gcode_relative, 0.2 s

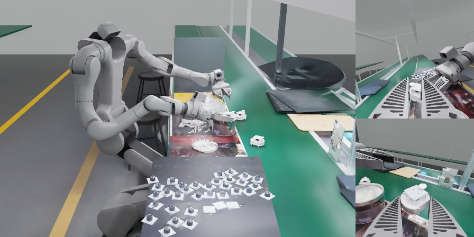R 564 120 160, 71 63 -31, 69 -71 11, 71. L 533 210 241, 40 -92 -2, -90 -39 -18, 29. Camera 963 -1665 818, -32 88 -34, 94 35 0

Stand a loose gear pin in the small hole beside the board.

T1 G91 G1 X42.6 Y0.7 Z-26.7 A-0.5 B-2.2 C-6.9 S48.3
T2 G91 G1 X-8.6 Y16.8 Z8.4 A0.0 B0.0 C0.0 S30.2
